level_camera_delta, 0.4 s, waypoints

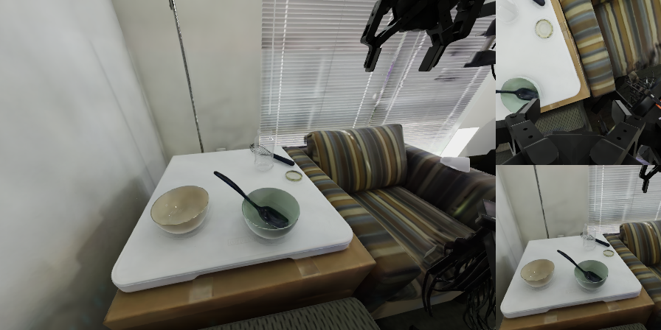R 283 0 347, -1 100 3, 98 2 -19, 85. Camera 373, -1 51 86, 100 2 0

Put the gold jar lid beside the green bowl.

R438640619497538500500
